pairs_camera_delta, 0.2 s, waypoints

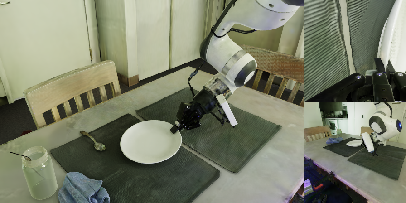R 75 95 869, -73 68 -6, -48 -57 -67, 6. Camera 565, 0 -86 -50

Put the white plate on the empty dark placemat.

position x=+7 y=-27 z=-26 rotation rx=-1.4 ry=+0.7 rz=-0.4 grip=-6
